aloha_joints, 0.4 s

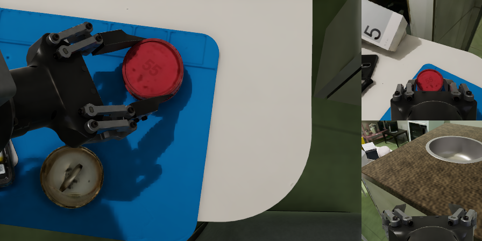R joints -132 50 110 123 51 -36 -55, 296 -441 236, 74 32 -59, 40 -92 0, 90. L joints 130 -14 -62 -119 -38 6 32, 303 222 31, 31 -66 -68, -90 -43 0, 55. Camera 167 188 715, 13 1 -99, 2 -100 -1
[2.269, -0.237, -1.090, -2.085, -0.668, 0.110, 0.557, 0.61, -2.303, 0.877, 1.917, 2.145, 0.890, -0.624, -0.962, 1.00]

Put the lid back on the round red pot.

[2.268, -0.225, -1.073, -2.077, -0.672, 0.097, 0.541, 0.53, -2.303, 0.877, 1.917, 2.145, 0.890, -0.624, -0.962, 1.00]
